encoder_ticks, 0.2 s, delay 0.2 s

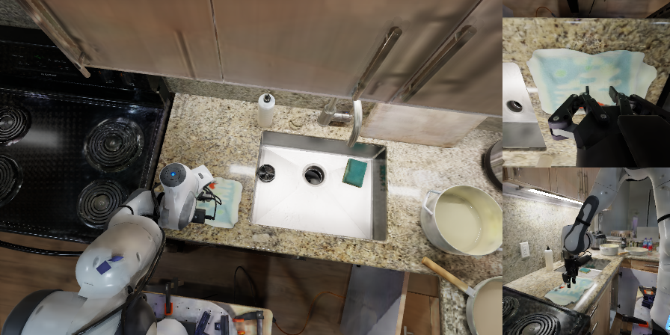R joints -7 13 4 -141 -2 155 1, 486 -26 41, 1 -1 -100, 2 100 -1, 50. Camera 294 -253 1131, 30 3 -95, 12 -99 0
1971,2195,2089,447,2029,3816,2056,50

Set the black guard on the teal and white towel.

1901,2145,2080,515,2146,3737,1745,49
